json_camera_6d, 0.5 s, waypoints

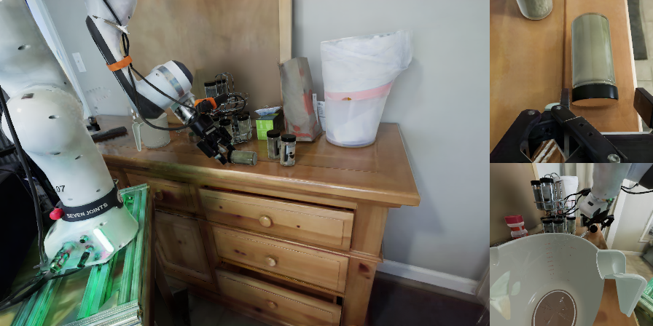R -51 -21 783, 64 76 12, -39 46 -80, 66. Camera 364, -11 -88 -46
{"arm": {"position": [-0.051, -0.021, 0.783], "rotation": [0.662, -0.459, -0.593, -0.394, 0.459, -0.796], "gripper": 0.066}}

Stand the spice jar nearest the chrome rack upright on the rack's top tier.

{"arm": {"position": [-0.046, -0.020, 0.786], "rotation": [0.658, -0.462, -0.594, -0.395, 0.460, -0.795], "gripper": 0.065}}
